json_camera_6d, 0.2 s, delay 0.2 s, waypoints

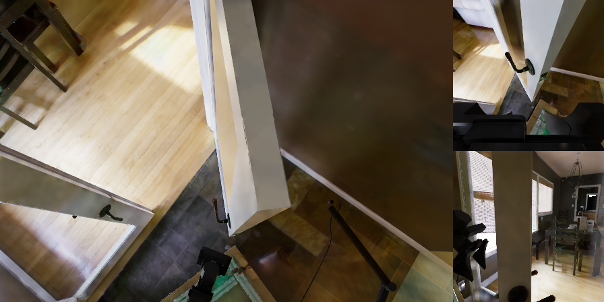R -46 434 1369, 24 -49 84, 94 34 -7, 73. Camera 1663, 1 -26 -96
{"arm": {"position": [-0.046, 0.434, 1.369], "rotation": [0.251, -0.800, -0.544, 0.937, 0.342, -0.070], "gripper": 0.073}}

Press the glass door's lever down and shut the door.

{"arm": {"position": [-0.021, 0.426, 1.372], "rotation": [0.303, -0.783, -0.543, 0.943, 0.330, 0.051], "gripper": 0.055}}
